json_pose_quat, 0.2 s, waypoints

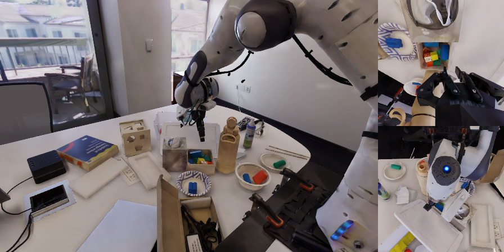R 618 -84 133, -13 -12 -98, 78 -62 -3, 33. Camera 36 535 641, 66 -59 -46, -66 -75 4
{"arm": {"position": [0.618, -0.084, 0.133], "rotation": [0.024, 0.896, 0.435, -0.084], "gripper": 0.033}}

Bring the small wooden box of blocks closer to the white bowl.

{"arm": {"position": [0.624, -0.081, 0.113], "rotation": [0.035, 0.902, 0.423, -0.080]}}
